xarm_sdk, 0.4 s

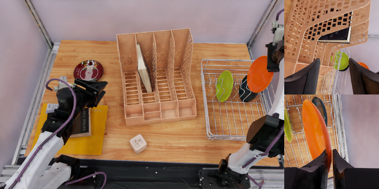R 349 -466 296, 54 -29 -79, -17 -96 23, 7. L 296 185 231, 90 -30 -31, 22 -29 93, 46. Camera -172 8 961, 52 2 -86, 2 -100 -1
right.set_servo_cartesian([348.9, -465.7, 295.8, 163.5, -34.6, -0.5])
right.set_gripper_position(69)
left.set_servo_cartesian([296.1, 185.2, 231.3, 108.4, -11.4, 68.0])
left.set_gripper_position(462)

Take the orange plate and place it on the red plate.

right.set_servo_cartesian([280.4, -334.7, 310.0, 193.2, -31.3, -13.5])
right.set_gripper_position(0)
left.set_servo_cartesian([205.4, 102.3, 267.5, 118.6, -10.2, 55.3])
left.set_gripper_position(469)
